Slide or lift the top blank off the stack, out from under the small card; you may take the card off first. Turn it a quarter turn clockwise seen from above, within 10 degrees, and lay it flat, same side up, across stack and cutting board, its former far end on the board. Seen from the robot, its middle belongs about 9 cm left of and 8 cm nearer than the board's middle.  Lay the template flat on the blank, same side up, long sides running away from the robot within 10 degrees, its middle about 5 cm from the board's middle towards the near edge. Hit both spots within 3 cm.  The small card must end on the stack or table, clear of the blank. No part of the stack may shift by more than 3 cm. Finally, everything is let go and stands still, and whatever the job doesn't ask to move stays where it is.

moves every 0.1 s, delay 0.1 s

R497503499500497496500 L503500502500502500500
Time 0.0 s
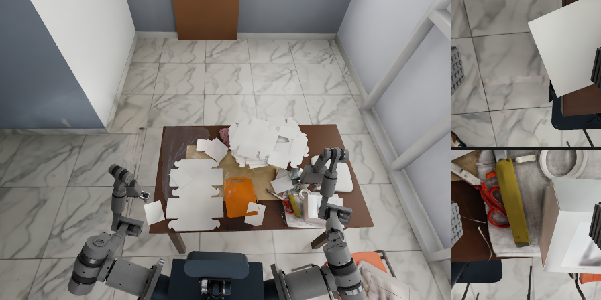C556 R605796384501600499600499496082e615771344 L392810372502600501600498495082e385788334

R493503500501495492500 L504501503501504502500
R486507499501490485500 L509501506502508503500
R481511497502485479500 L513501509502512503500
R474513496502482476500 L518501512503515504500
R470515495502480475500e480497504 L521501515504518505500e497495504
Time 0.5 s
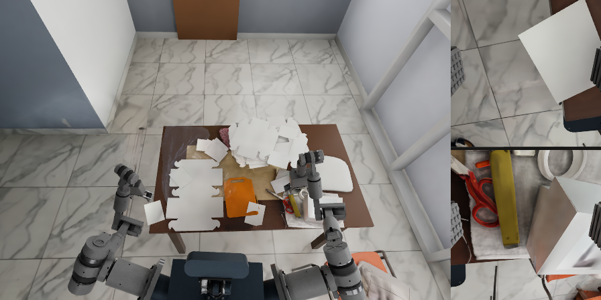C556 R598802381533595502593468517082e609772344 L398810376499600505597502478082e385787335

R467514494503479477500e477497504 L525501517505521506500e496494506
R467513494503479478500 L526501519506523507500
R465511494503481484500 L529501520506524507500
R465509493503483489500 L530501521506525507500
R463507490503484495500 L531501522506526507500
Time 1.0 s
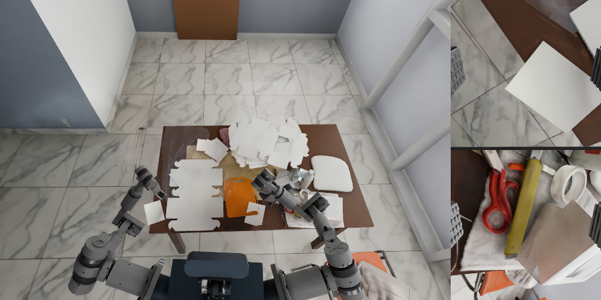C556 R580810378560577523564437544082e596774343 L415810386494598518577516438082e386784339

R460505488502485501500 L531501523506526508500
R455504484502485503500 L531501523507526508500
R451504481502485503500 L531501522507526507500
R449504479502485503500e472499496 L529501521506524507500
R448503478502485503500e471497496 L527501520505522507500
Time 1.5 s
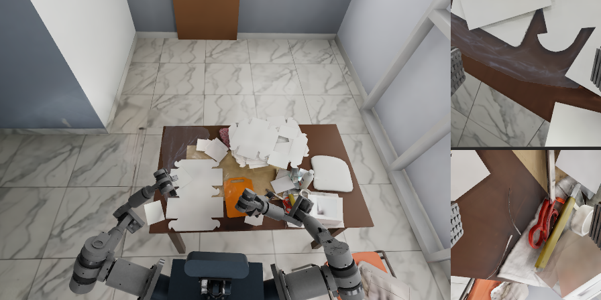C556 R556814369549577540551437558082e582777339 L434810398496594534536533413082e388779344

R450501479502486503500 L525501518505521506500
R451502478501487504500 L523501517505519505500
R457502480501489504500 L517501514504515505500
R464500483501491503500e480494497 L514501511503513504500
R475499489501493502500e486491503 L510501508502509503500
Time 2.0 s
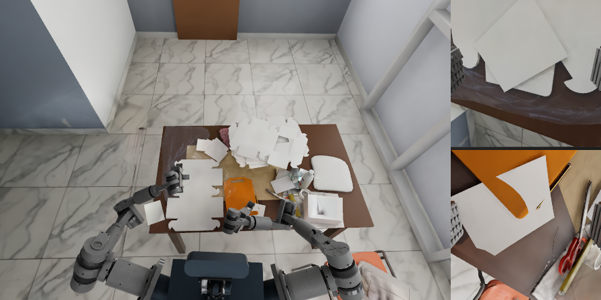C556 R532816358534579551541439568082e570777336 L447810406502591542502542409082e389775348

R484498494501495502500 L505501505502505502500
R492499498 L501502502
R497498501 L498502501
R499498501 L498501501
R499498501
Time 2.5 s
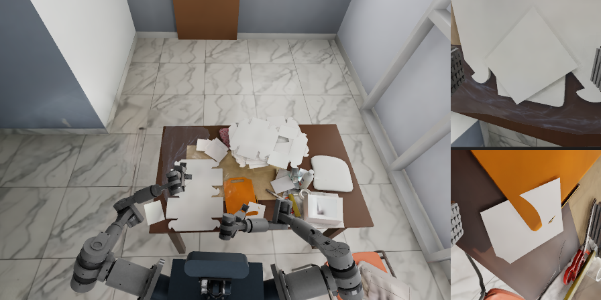C556 R528816357530579553538439569082e567775336 L448810408502590544497544410082e389775348

R499498501 L498501500
R499498502 L499502500
L499501500
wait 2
R502502499503498499490 L503504497502500500490
R504505499505496498490 L507507493504500500490
R506509498509492497473 L513514487506500500471
R509513496513489496481 L517520483509500500480
R511515495515486495466e510502502 L519524479510500500465
R512516495516485495480e509502501 L521526476510500500480
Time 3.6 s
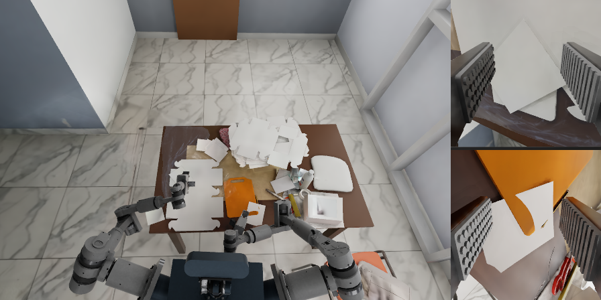C556 R531821355524565572523424560041e570777335 L454818402502582557498557418042e389782341

R511515496516486495469 L520524477510501501467
R510514496514488495485 L519523479509501501484
R508510496510491496481 L514517485507500500483
R505507497506494498494 L509512489504500500495
R502504499503497499500 L504506494
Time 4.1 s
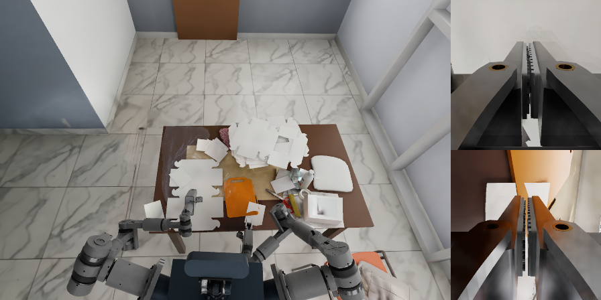C556 R536827354512544589506410544000e573779334 L462828393502572569498569428000e392790331

L501502498
hold
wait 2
R500503500 L499502500
R500506500 L499505500
R501509500 L498508500
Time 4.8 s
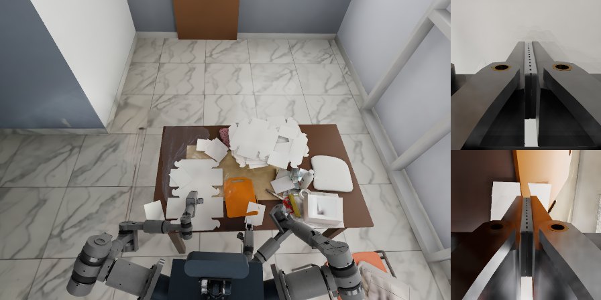C556 R536828354512544589505410543000e574780333 L463828392503572569497569428000e392790330

R501510500 L498509501
R501509500e509509493 L498508501
R500508500e510510492 L499507500
R501506494 L500505498
R500503489 L500503496
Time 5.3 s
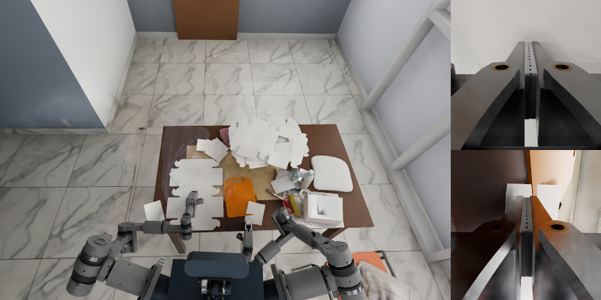C556 R535831354512542590506409541000e576784329 L463831393503571570498570429000e390791329

R500502480 L500502491e499499502
R501503472e498515479 L500502487e499499501
R500502477e502514480 L501502485
R500502484 L502503483
R500500500500500500500 L500500500
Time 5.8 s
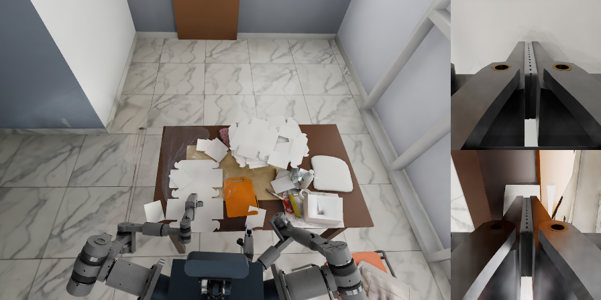C556 R536830347512541590506409541000e575786326 L463830389503571571498571429000e390791328

R500500500500500500500 L500500500
R501505496 L501500494
R500503500 L500501502
L499501504
hold
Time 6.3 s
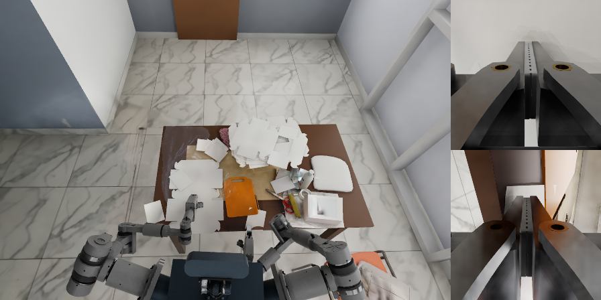C556 R536831346512542590506409542000e574787324 L463830388503571570498570429000e391791328

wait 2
R500503499 L500503499
R500504499498499500500 L500505499
R499503499 L500504498
R500503498e508506494 L500503496
R500503495e508508491 L500503492
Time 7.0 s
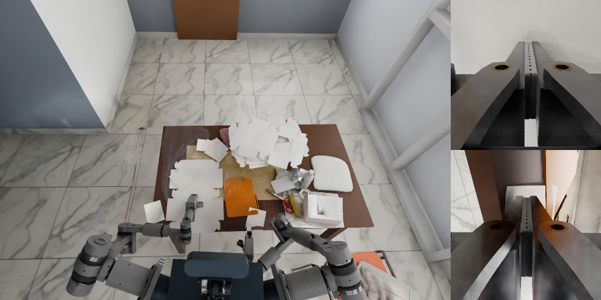C556 R536831346512542590506409542000e575787324 L463831389503571571498571429000e391792328

R501503493 L500503488
R500499495 L500503485
R500496497 L501503484
R501494498499500500514e505503497 L501502489
R502492498500499500505e507503497 L500502493
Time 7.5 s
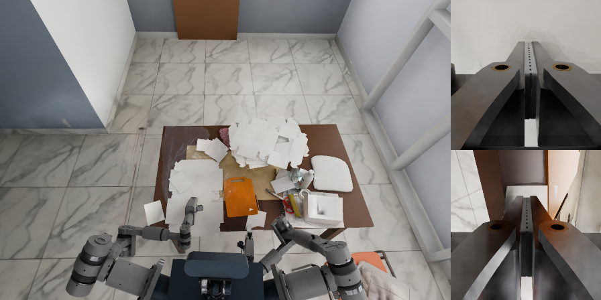C556 R536830344511544589505410544000e578789323 L463830384503570571498571430000e391793326

R511494494501496500508 L500496495
R519496492501493500500 L500491497
R524497490501491500512 L495492506501500500500
R526498489502491500512 L490494515
R521499490502493500516e523503499 L480496527502500500500e477489513
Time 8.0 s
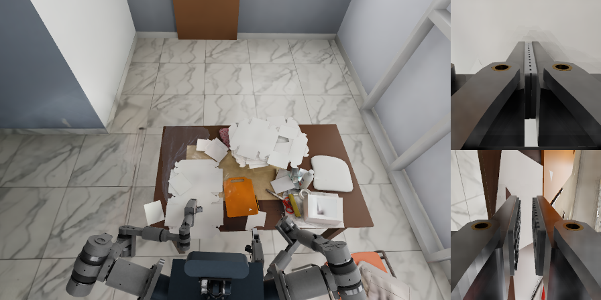C556 R545828339500542591500409542014e585790323 L461829384502571570498570429000e388791327

R515500492501495499510e519504497 L472496538
R508503495500497499512 L468496542502500501500
R502505498500499500508 L468496542503500501500
R500505499500500500508 L474497532
R500505499500500500505 L481498522502499500500
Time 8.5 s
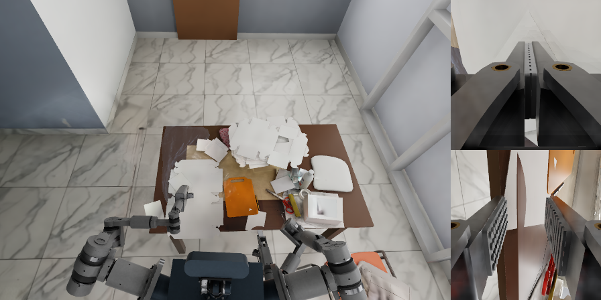C556 R549829337495541591498409541028e591791322 L447827404502569573497573431000e375785333

R500503500 L491499511e494500498
Re505502497 L497500502
Re504502497
hold
hold
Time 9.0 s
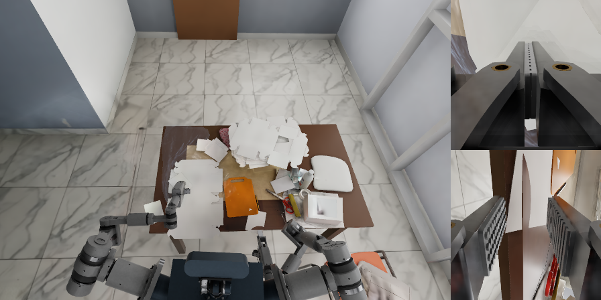C556 R549830337495541591499409541030e593792322 L445827407502568573498573432000e372784333

hold
R500505504 L500503501
R500510507 L500505502
R501508510 L500508501
R501505512 L500509501
R500502511 L500507500
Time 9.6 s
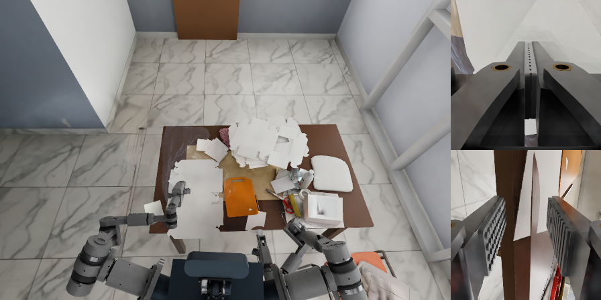C556 R549833340495541591498409541030e595791323 L445830408503568574498574432000e372784332

R500500510 L500506500
R500497505 L500504502
R500494501502500500500 L500501504
R500492499504500500492e499504494 L500501510
R500491498504500500492e499504493 L501501516
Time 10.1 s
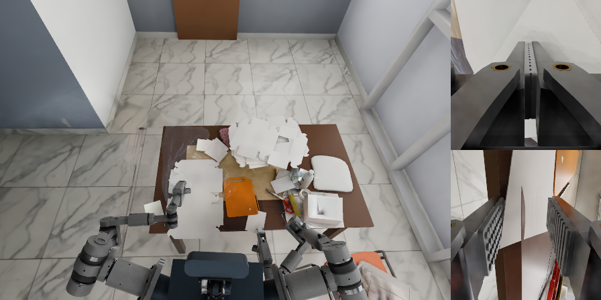C556 R549831343495538592499407538029e595790324 L446830411503567574498574433000e373784333

R501492497504500500486 L501500522
R500494497505500501493 L501501526
R499495498504500501491 L501500528
R500494499504500500495 L501500528
R500495500504500500495 L501500526
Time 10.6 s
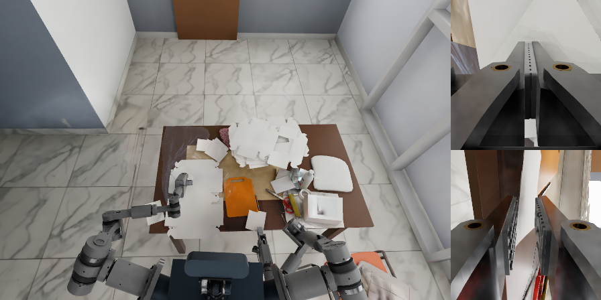C556 R549827342495530595499405530008e594791322 L447830425503567574498574433000e375780339

R500496500503500500500e504503494 L501500523
R500496500503500500494e506504494 L500500517
R501497500503500500500 L500500511
R500498500 L500497505
R500498500 L500493501
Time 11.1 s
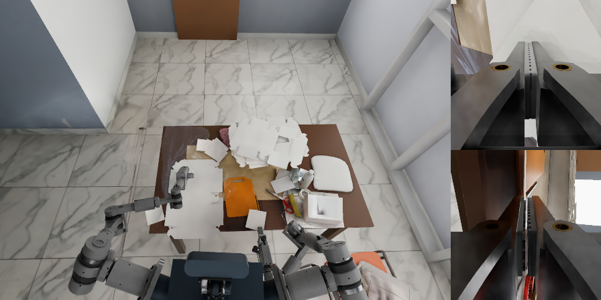C556 R549825343495525597500403525001e595792320 L448830433503567574498574433000e378778343

R500496502 L502491496
R500494503e507500500 L503489493
R500490508501498500499e511496507 L510489479501499500514
R502487513501496500499 L515489465501498500506
R501483518501495500499 L522491451501498500506
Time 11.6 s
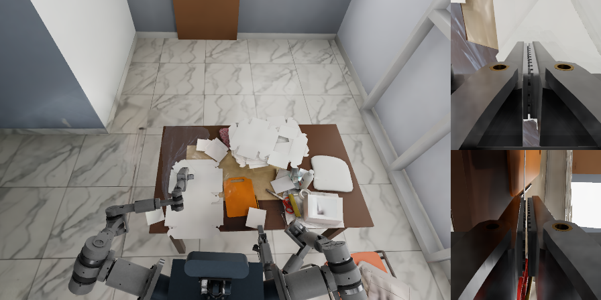C556 R550821346493524597499403524001e597790323 L451825423501567574499574433005e381780341

R501482521501495500499 L525491443502498500500
R501483520501495500499 L526492437502498500500
R501483519501496500499 L526494433503498500500
R501488514501497500499 L524496434503499499500e529522471
R501492510 L520498436502500499500
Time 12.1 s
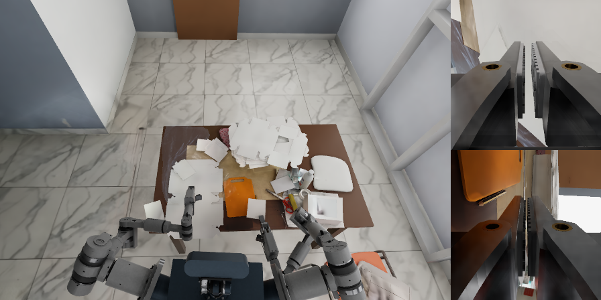C556 R550812355484523596497403522001e601782334 L461820390497562578502578438005e394790330

R500496505e495491510 L514501439503501500507
Re491494507 L510502442505502500507
L507503439506503500512
L506504436507504500509
L505505439508505500513
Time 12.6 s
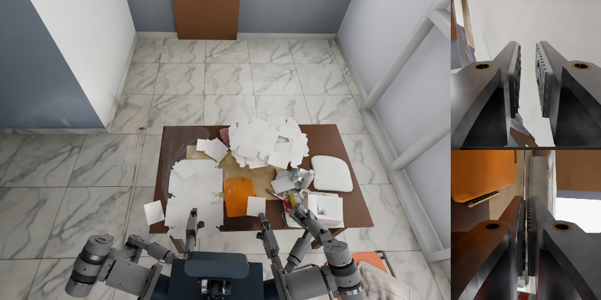C556 R550811356484523596496403523001e600779337 L465820357500553585500585447014e401798313

L505506441508506501509
Re493495505 L502506453506505501511
Re491495506 L501507464504504500507
L499512475503503500508
L498518483502502500506
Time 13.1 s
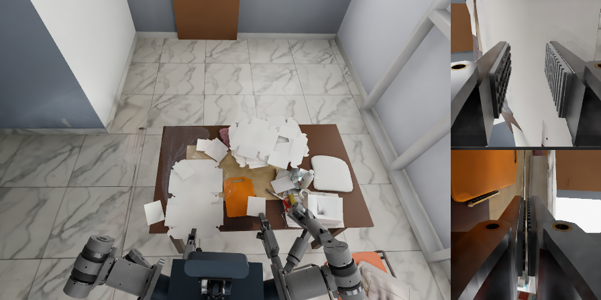C556 R550811356484523596496403523001e599779338 L465824334507543590497590457026e401802300

L498518489501501500506
L497516493
L498509496
Re495496504 L499502499
Re495496504
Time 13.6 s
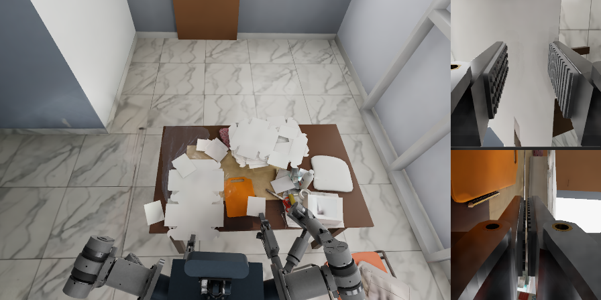C556 R550812356484523596496403523001e598779338 L465830331508542590497591458029e399803297

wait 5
L500499500
hold
L500499501
L500498501
L500497500e496501495
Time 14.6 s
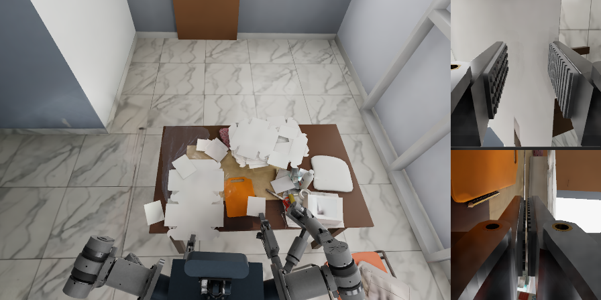C556 R550811356484523596496403523001e597778339 L464829331508542590497591458029e399803297

L500497500e496501494
L499498500
L500497501
L500497501
L500497500
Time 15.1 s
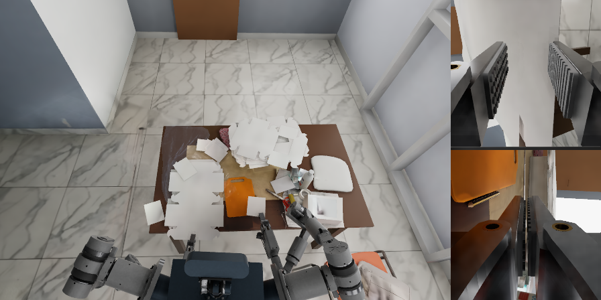C556 R550811356484523596496403523001e597778339 L465828331508542590497591458029e398803296

L500496500
L500496500
L500496499e497501493
L500496499e496501492
L499499495
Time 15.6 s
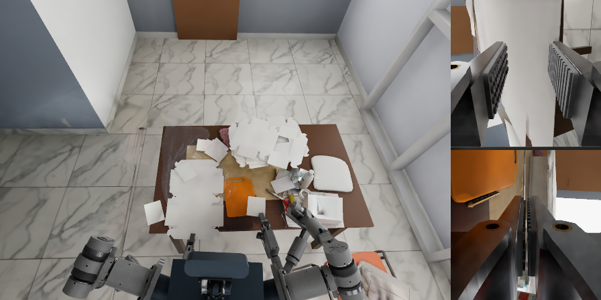C556 R550811356484523596496403523001e597778339 L464826331508542590496591458029e398804294

L499500492
L499500491
L499500491
L500504494
L500508498e494501492
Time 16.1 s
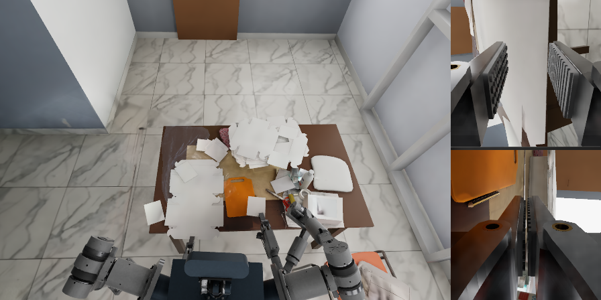C556 R550811356484523596496403523001e597778339 L463827328507542590496591458029e397804291

L500509500e493501492
L499509500
L499505500
hold
hold
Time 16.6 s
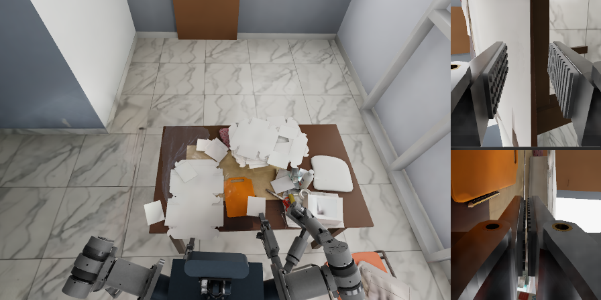C556 R550811356484523596496403523001e597778339 L464830327508542590496591458029e395804289

hold
L500503505
L500506509
L500508513
L500509516
L500505516
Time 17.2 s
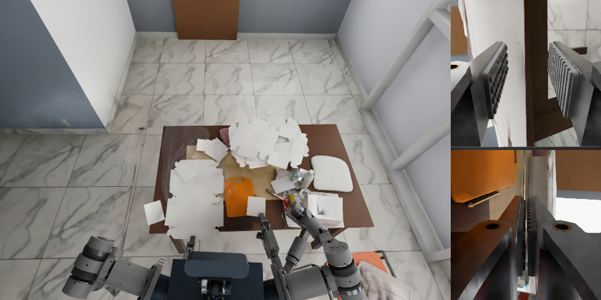C556 R550811356484523596496403523001e597778339 L464834332508542590496591458029e394804292

L500501514
L500500510
L500500507
L500492503503500500496
L500484500505500500500
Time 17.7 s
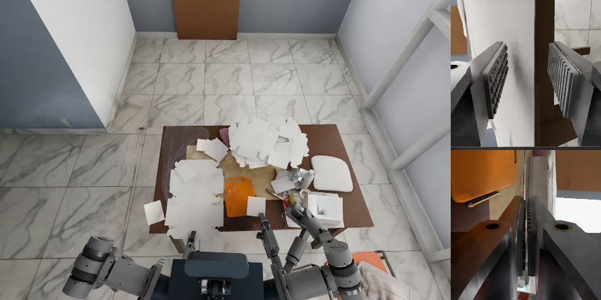C556 R550811356484523596496403523001e597778339 L464833337508541591497591459029e394803295

L501481498506500499490
L501481498506501499493
L501483499506501499489
L500483499507500499493e501501495
L500484500506500499490e501501495
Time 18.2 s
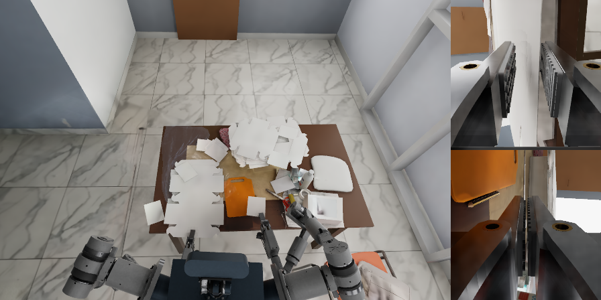C556 R550811356484523596496403523001e597778339 L464823337509529595499596471012e395803296

L500485500505500499500
L500486501506500500500
L500488502506500500500
L500490501504500499494
L501491501503500499494
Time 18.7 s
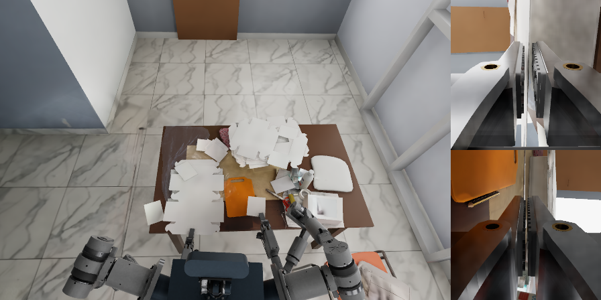C556 R550811356484523596496403523001e597778339 L464816337509519598500598481002e396803295

L501491500501499498500
L500490499500499496500
L499494497500500497500e497501493
L499498494e495501490
L495500483499501499498
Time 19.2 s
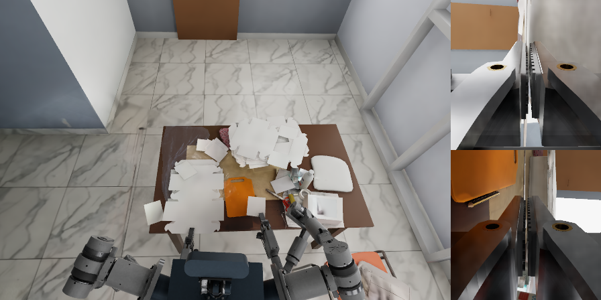C556 R550811356484523596496403523001e597778339 L464812336509518598504598482002e396804294

L493500475
L492501467500502500498
L490501461500503501498
L489501459499504501498
L490501459499504500498
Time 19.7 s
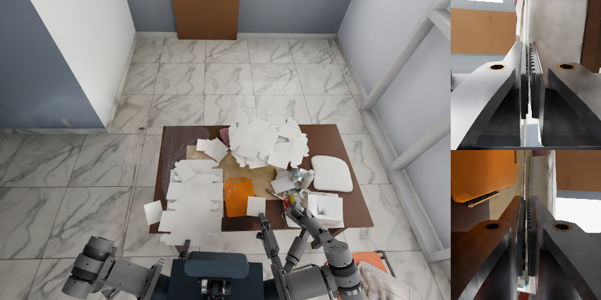C556 R550811356484523596496403523001e597778339 L459812318514518597504598481002e392804284

L491501463e488498470
L491501466500503500498e487497471
L492502475
L496501484
L498500492
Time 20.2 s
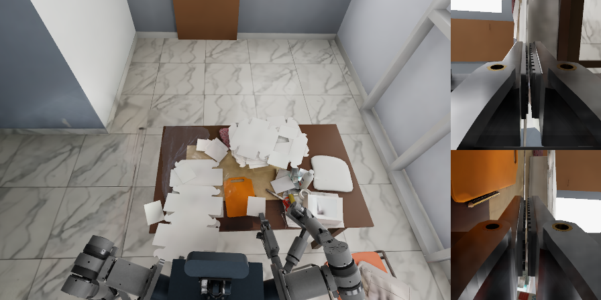C556 R550811356484523596496403523001e597778339 L454812303518518597503598481002e387804273

hold
hold
hold
L500501501501502500498
L500501501501504500498
L499502502502507501498
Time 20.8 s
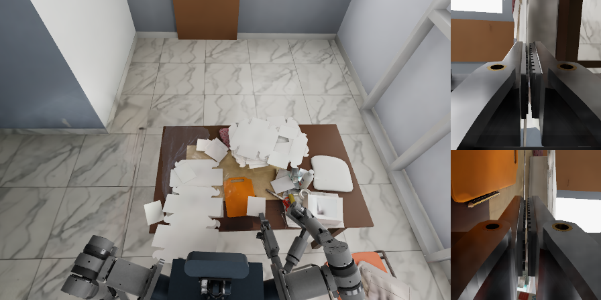C556 R550811356484523596496403523001e597778339 L453812303520517596502598482002e385803274

L499503503503509501498
L497503504503510500498e475496518
L495502505502511500498e472495522
L488501512501513501498
L484501518501516501498
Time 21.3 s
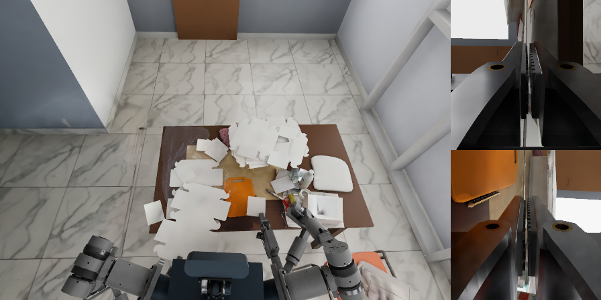C556 R550811356484523596496403523001e597778339 L452813305540514590499599485002e372799288

L480501524501518501498
L477500528502518501498
L480500531502519502498
L484501532501520502498
L489500535502520501498e469441562
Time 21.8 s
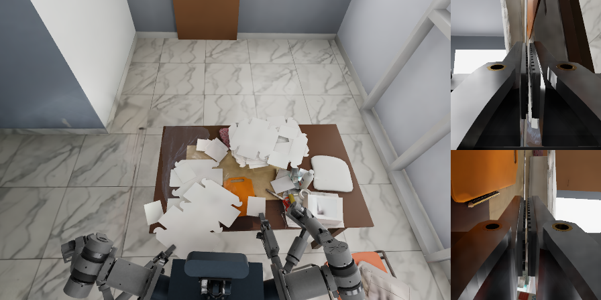C556 R550811356484523596496403523001e597778339 L443814320570514570493599487002e353780321

L494499537503519501498e477437556
L496499542503520501498
L499499545502522501498
L500498548503521502498
L501497549504520501498
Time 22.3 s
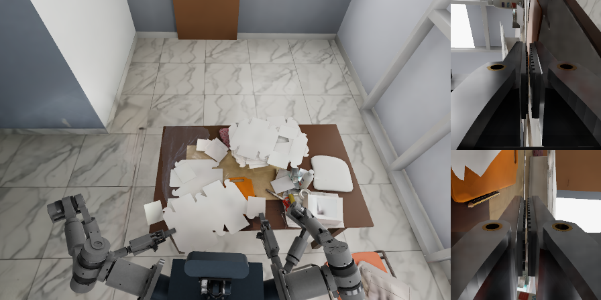C556 R550811356484523596496403523001e597778339 L443814340592513537489599491002e349749349

L502498545503519500498
L504498541502518500498
L508499539502517500498e525479520
L511501539502516501499e528488518
L514501536502515500498
